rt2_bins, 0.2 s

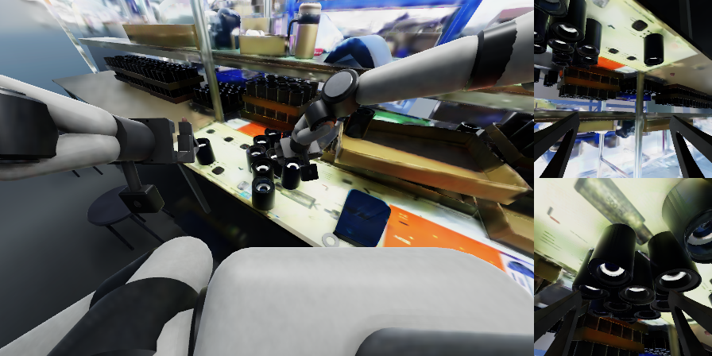R 459 -34 213, 38 -1 -92, -18 98 -9, 87. L 322 253 361, 78 2 -63, -2 100 0, 89. Base. Camera 62 58 537, 69 1 -72, 0 -100 -1

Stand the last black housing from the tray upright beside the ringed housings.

0 133 107 134 130 114 115 6 128 128 128 128 128 128 3 128 128 128
